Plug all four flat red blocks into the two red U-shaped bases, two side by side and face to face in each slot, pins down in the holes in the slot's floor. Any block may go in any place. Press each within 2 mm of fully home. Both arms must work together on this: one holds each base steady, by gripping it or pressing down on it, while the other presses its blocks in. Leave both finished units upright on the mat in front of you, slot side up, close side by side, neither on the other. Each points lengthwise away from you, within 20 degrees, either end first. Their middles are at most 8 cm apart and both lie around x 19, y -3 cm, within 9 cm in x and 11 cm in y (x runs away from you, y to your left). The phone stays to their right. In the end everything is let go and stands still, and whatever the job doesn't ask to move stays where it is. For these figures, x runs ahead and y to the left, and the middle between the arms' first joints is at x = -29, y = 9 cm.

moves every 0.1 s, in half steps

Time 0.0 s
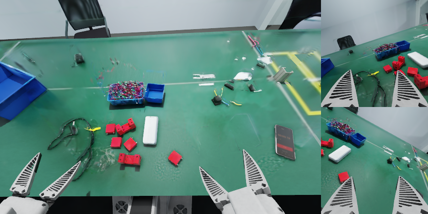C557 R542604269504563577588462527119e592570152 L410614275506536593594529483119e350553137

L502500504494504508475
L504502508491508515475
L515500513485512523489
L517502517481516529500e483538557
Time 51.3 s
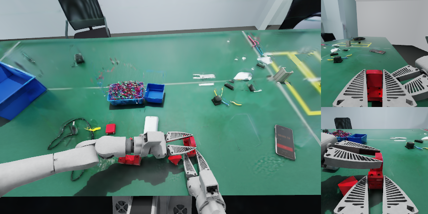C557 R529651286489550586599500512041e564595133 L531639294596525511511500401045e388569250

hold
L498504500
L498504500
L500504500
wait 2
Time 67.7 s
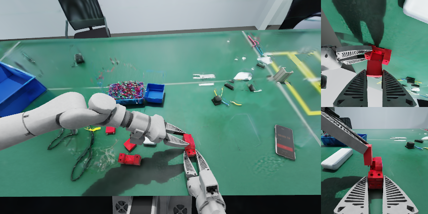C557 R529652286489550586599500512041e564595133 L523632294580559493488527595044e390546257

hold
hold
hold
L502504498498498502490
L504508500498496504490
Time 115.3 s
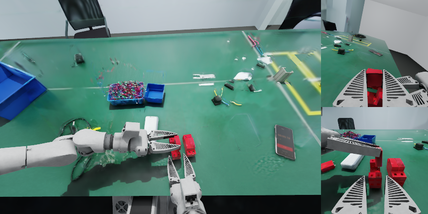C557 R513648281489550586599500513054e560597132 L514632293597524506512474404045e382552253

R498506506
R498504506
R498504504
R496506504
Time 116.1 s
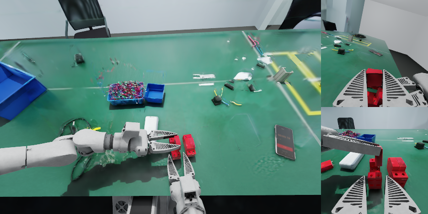C557 R513650283489550586599500513054e559598133 L514632293597524506512474404045e382552253

R496506504
R498504504
R498504504
R496504504
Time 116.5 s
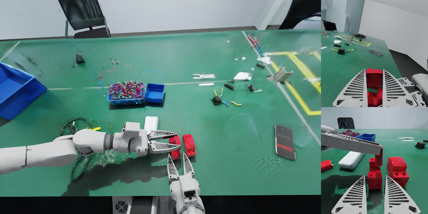C557 R512651283489550586599500513054e559599134 L514632293597524506512474404045e382552253

R496504504500500500460
R498502502500500500460
R500502500500500500460
R500502500500500500460
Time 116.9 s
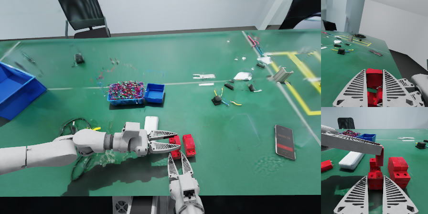C557 R512651284488550586599500513041e558599134 L514632293597524506512474404045e382552253

R500502500500500500460
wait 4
L500504500
L498508500498498500490
L498512500
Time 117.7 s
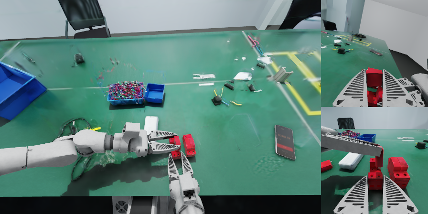C557 R512651284489550586599500513041e558599134 L514633293597524506512474404045e382553253

L498514502
L500514504
L500512500
L500508502
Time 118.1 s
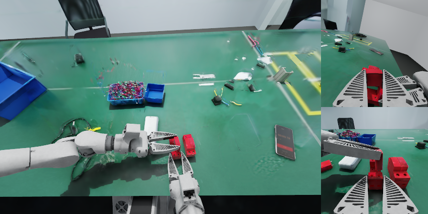C557 R512651284489550586599500513041e558599134 L514636293597524506512473404045e383555253

L500508502
L500506502504500502490
L500504498508500502490
L502504496512500501490
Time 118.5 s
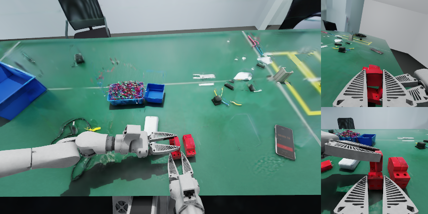C557 R512651284489550586599500513041e558599134 L514637293597524507512477403045e383555253

L502506496516500501490
L500508496516500503490
L500510496516498503490
L500508496516498501490e492510492
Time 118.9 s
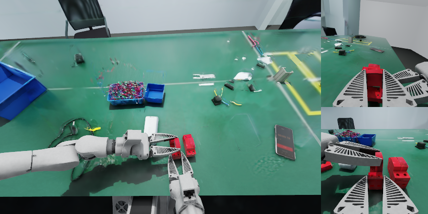C557 R512651284489550586599500513041e558599134 L514638292596525509512490401045e383556253

L500506496514498501490
L498508496512498501490
L498508498512500501490
L498506500506500502490
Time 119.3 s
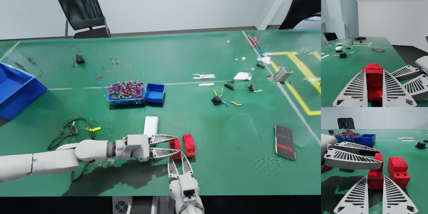C557 R512651284489550586599500513041e558599134 L514639291596524511512499401045e383558252

L498504500
hold
hold
L498504500
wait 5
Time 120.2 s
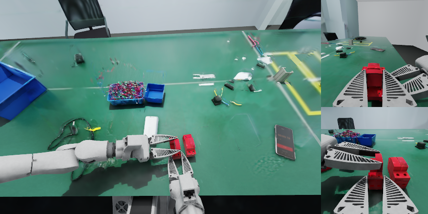C557 R512651284489550586599500513041e558599134 L514639291596525512512499401045e383558252

L500504500500500498490
L500506500498502498490
L500506500
L502504500
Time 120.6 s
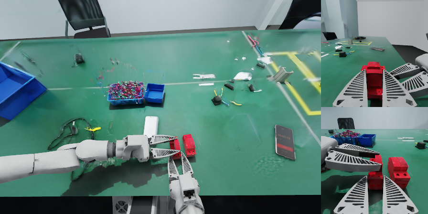C557 R512651284489550586599500513041e558599134 L514640291596525511512498401045e383559252

L500506500
L500508500
L500506500
L502506500
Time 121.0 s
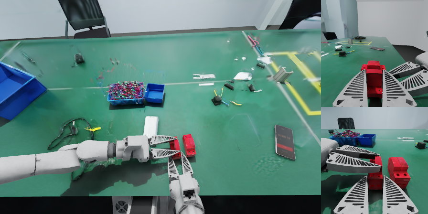C557 R512651284488550586599500513041e558599134 L514642291596525511512498401045e384560252

L500506500
L500506500
L500504500
L500506500
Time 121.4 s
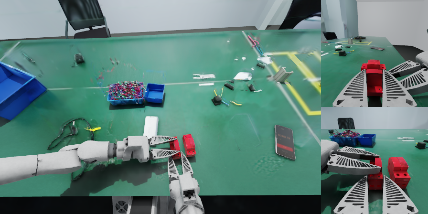C557 R512651284488550586599500513041e558599134 L514643291596524511512498401045e384561252

L500506500
L500506500
L500506500
L500506500
L500506500
L500506500
L500506500
L498506500
L498506500
L500506500
L500506500
L498506500
L498506500
L500502500
L502500500
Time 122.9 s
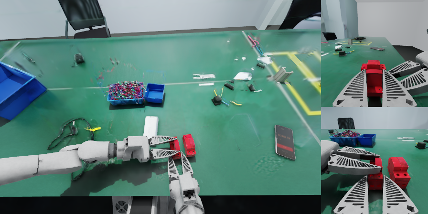C557 R512651284488550586599500513041e558599134 L514643291597524511511498401045e385561252

L502500500500500500522
L500500500500500500522
L500500500500500500515
hold
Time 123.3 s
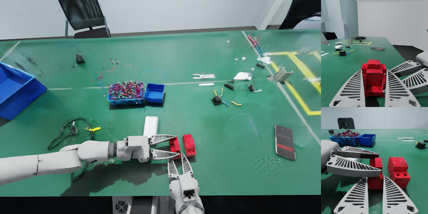C557 R512651284488550586599500513041e558599134 L514643291596524511512498401064e384560252

hold
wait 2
L502474498
L502448498
L484450503496494506515
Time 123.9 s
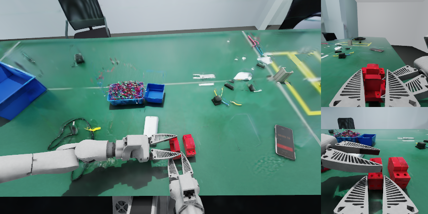C557 R512651284488550586599500513041e558599134 L514638290596525511512498401068e381556251

L466466506491490515515
L444478509487486523509
L431480512487482527500
L446482511493486518500e446450467
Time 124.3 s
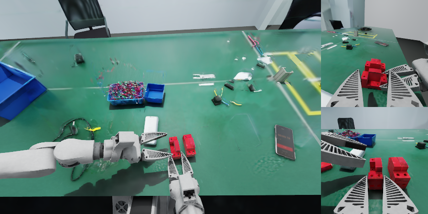C557 R512651284488550586599500513041e558599134 L504634291590540517522492403079e371542248

L446486511493488516500e450466463
L432500508489486519500
L424500506489484521500
L424496508491484520500
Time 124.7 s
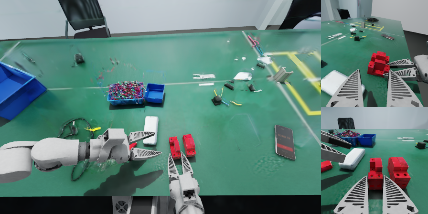C557 R512651284488550586599500513041e558599134 L491635292582553522532489406079e362535240

L424494508491484520500
L426494510493484518500
L426496508493484518500e466478456
L424500506491482520500
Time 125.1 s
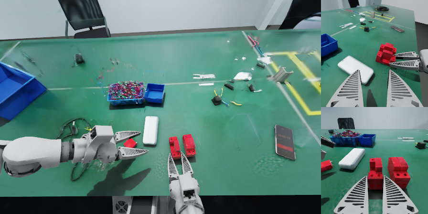C557 R512651284488550586599500513041e558599134 L476635293571565527544489411079e356528232

L424504504491482520500
L432510504493482520500
L442516505493482518500
L452520501493486516500
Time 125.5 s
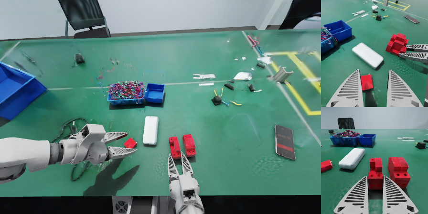C557 R512651284488550586599500513041e558599134 L462638294557576532557491418079e353525228

L470512500495492510500
L480514499497490510500
L482518499497488512500
L488518495495490512500
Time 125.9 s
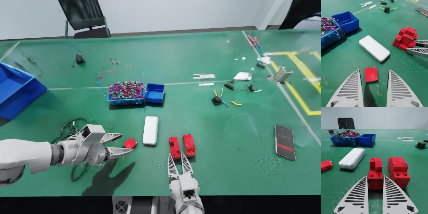C557 R512651284488550586599500513041e558599134 L457641294548581533564494423079e354524230

L490514497497492510500
L492510500498494508500
L494508500498494504500
L498508500498494506500
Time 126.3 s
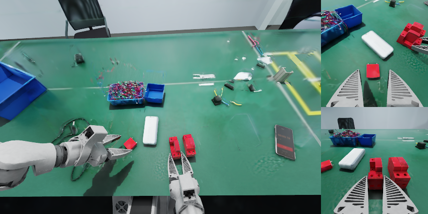C557 R512651284488550586599500513041e558599134 L455644294542584534568496427079e357523233

L498510500498492506500
L500510500496492508500
L500510500496492508500
L502504504
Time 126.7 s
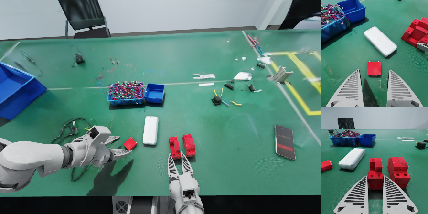C557 R512651284488550586599500513041e558599134 L454646294535587535571499430079e360522237

L504500502
L504498504
L502498504
L502498504
L502498504
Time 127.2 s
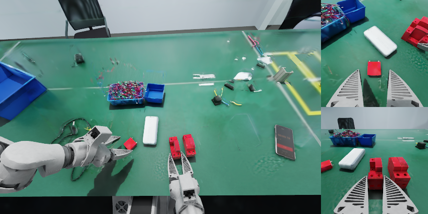C557 R512651284488550586599500513041e558599134 L454646294535587535572499430079e361522237

hold
hold
hold
hold
L502510500500500500481
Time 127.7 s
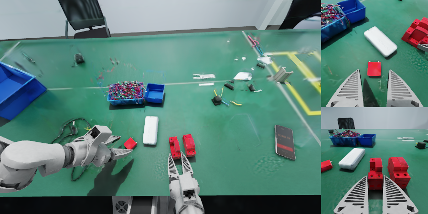C557 R512651284488550586599500513041e558599134 L455646294535587535572499430074e361523238

L502522500500500500481
L500530500500500500491
L498530498
L500526496
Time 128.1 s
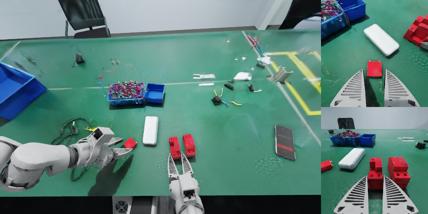C557 R512651284488550586599500513041e558599134 L455650295535587535572499431059e362525239

L500518496
L500516496
L500516498
L500516498
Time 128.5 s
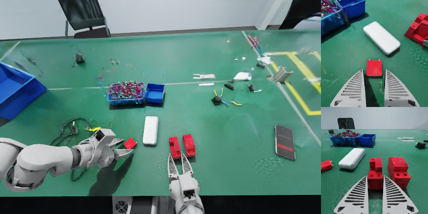C557 R512651284488550586599500513041e558599134 L455653294535587535572499431059e362526240

L500514498
L500510496e496512498
L498510496e496512498
L494514494
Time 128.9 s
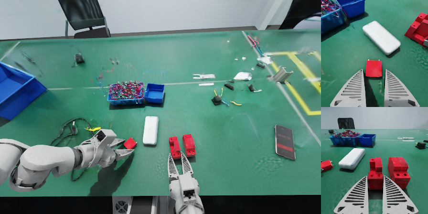C557 R512651284488550586599500513041e558599134 L456654295536587535572498431059e362528240

L496510496500500502480
L496506496500500500480
L498504496500500500491
L498502496500502500494
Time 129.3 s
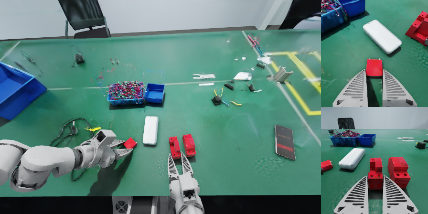C557 R512651284488550586599500513041e558599134 L455655295535587535572499431045e362529240

L498502496500502500494
L498502496500500500494
L498502496500500502504
L500502498
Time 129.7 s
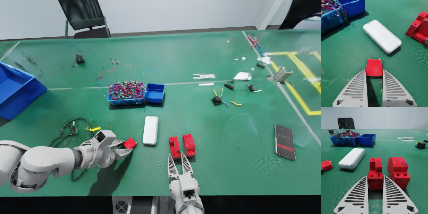C557 R512651284488550586599500513041e558599134 L455655295535586536572499431045e362529240

hold
hold
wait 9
L500490498500502498490
L502476498500506498490
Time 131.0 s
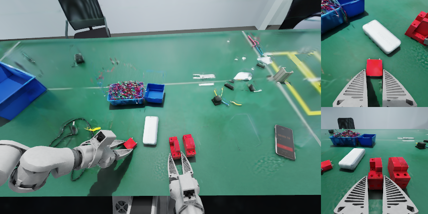C557 R512651284488550586599500513041e558599134 L455654294536586535571498430045e362528239

L514450499502516496490
L528430503504524494490
L552414505508532492490
L570410502509536489490
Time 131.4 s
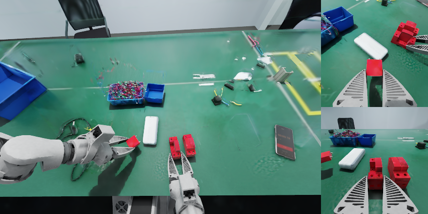C557 R512651284488550586599500513041e558599134 L463641293546583529557497418045e360523237

L582420500509538487490e504488502
L584432500511538487490e509498510
L562470493509538487490
L550482497511538487490
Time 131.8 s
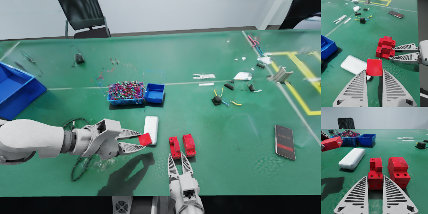C557 R512651284488550586599500513041e558599134 L478630293561577521532500405045e361521238

L528488503528544499490
L510496501543554510490
L506496494555566515490
L506492498563576517490e489516491
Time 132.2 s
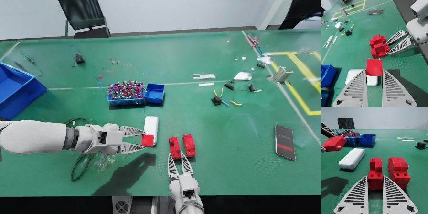C557 R512651284488550586599500513041e558599134 L479630294563575520490533406045e361522238

L510490493565580519490e490518493
L506498492565580521490
L503500490565580521490
L504496494565580521490
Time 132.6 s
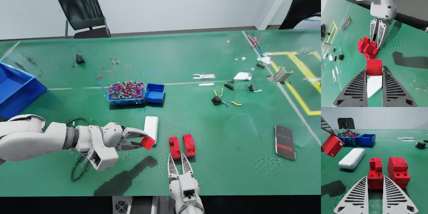C557 R512651284488550586599500513041e558599134 L480629294562575521440563452045e360524237

L504494496565580521490
L504496496565580521490e502504504
L504496496565578521490e502506504
L499506488561578521490
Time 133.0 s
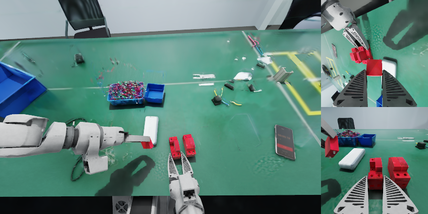C557 R512651284488550586599500513041e558599134 L481629294562575522422558524045e361523238

L502502492555570519490
L502496498551562517490
L520494497536550502490
L540494492519540487490e505524510
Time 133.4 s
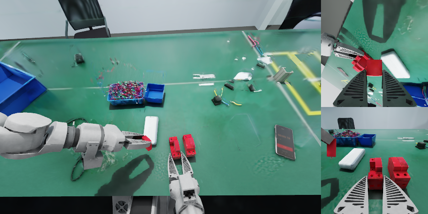C557 R512651284488550586599500513041e558599134 L484628293567572519439538569045e363523240

L556500497513532483490e515536521
L566510493511530485490
L556504493509520489490
L550498497509518489490
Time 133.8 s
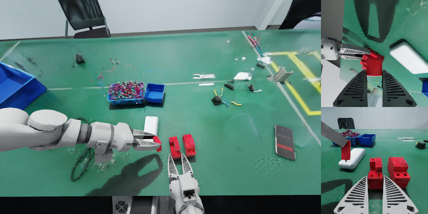C557 R512651284488550586599500513041e558599134 L494629292576565511456537582045e367528245

L550496499511518487490
L548496503509516487490
L536496500508512492490
L528502503510514491490
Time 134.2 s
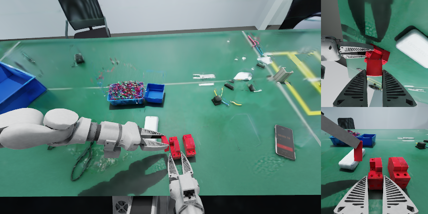C557 R512651284488550586599500513041e558599134 L502629291581559507468534588045e371532248

L524504501509516489490
L520506503507512490490e508532508
L518506501508510492490e506530504
L514508497506508492490
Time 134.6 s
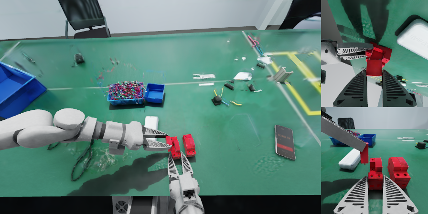C557 R512651284488550586599500513041e558599134 L505630291584554503478531593045e373536250

L508504500504506494490
L506502504504506494490
L506504504508508494490
L506506502508510492490
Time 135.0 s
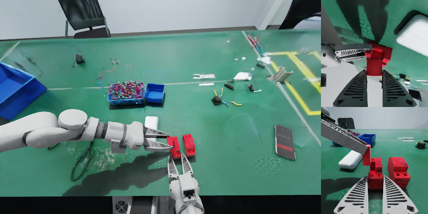C557 R512651284488550586599500513041e558599134 L506632291587550500484528595045e374539250

L506504500506508492490
L504504502
hold
hold
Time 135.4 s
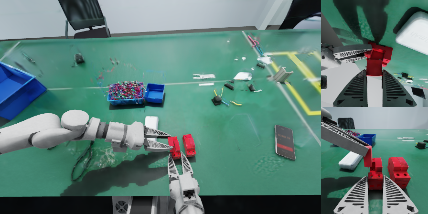C557 R512651284488550586599500513041e558599134 L507632291588548499487527595045e375541251

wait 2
L502502502
L502506502
L504510502
L506512502
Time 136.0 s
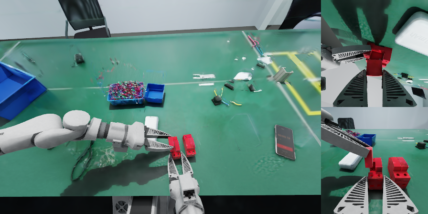C557 R512651284488550586599500513041e558599134 L507634292588548499487527596045e376542251

L504512500
L504512500
L502510500
L500510500
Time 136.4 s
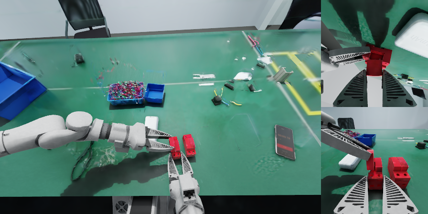C557 R512651284488550586599500513041e558599134 L508636292588548499487527596045e377544252

L500508498504500502490
L500506498508500502490
L502504496512500501490
L502504496514498501490
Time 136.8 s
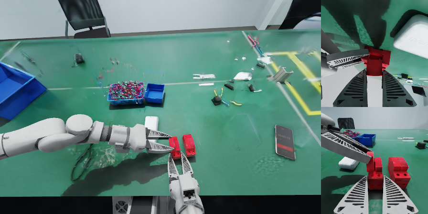C557 R512651284488550586599500513041e558599134 L508637291587549502487520597045e376544251

L502504494516498501490
L502504492516500501490
L502506494516500503490
L502506494516500503490
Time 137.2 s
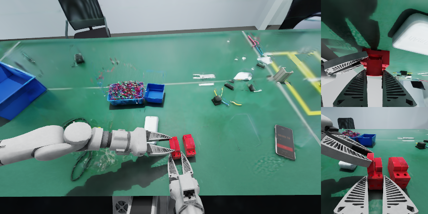C557 R512651284488550586599500513041e558599134 L508639290587550508486508599045e374544250

L502506494514500501490
L502506496512500501490
L502504496506500500490
hold
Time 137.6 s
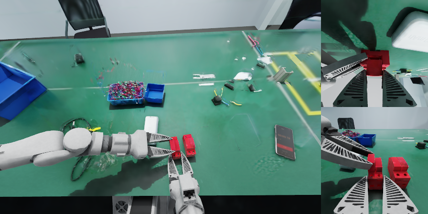C557 R512651284488550586599500513041e558599134 L509639290586549511487502599045e373545249

hold
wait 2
L500502500
L502504500502498500490
L502508500
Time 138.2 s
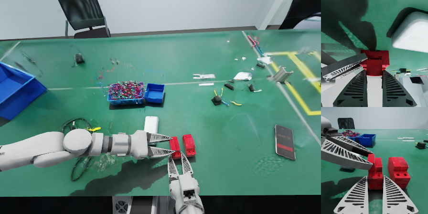C557 R512651284488550586599500513041e558599134 L509640290586549512486501599045e373545249

L502508498
L500506500
L500508500
L500510500
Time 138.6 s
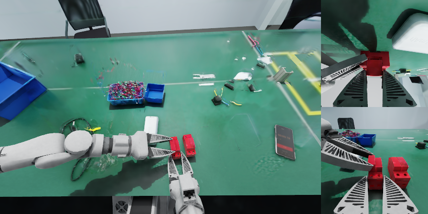C557 R512651284488550586599500513041e558599134 L509641290587549512486500599045e374546249

L500512500
L498512500
L498512500
L498512500
